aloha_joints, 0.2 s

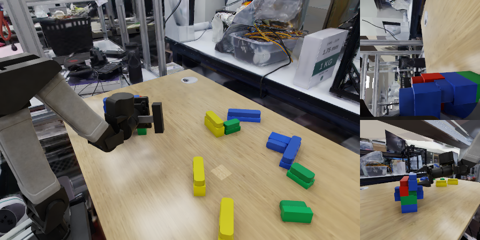R joints 29 93 27 55 -30 82, 273 295 127, 50 85 -17, -6 -16 -98, 53. Camera 161 -406 514, 34 76 -55, 90 -43 -5
[0.514, 1.626, 0.468, 0.959, -0.521, 1.439, 0.72]

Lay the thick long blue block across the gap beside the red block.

[0.515, 1.624, 0.472, 0.952, -0.505, 1.428, 0.17]
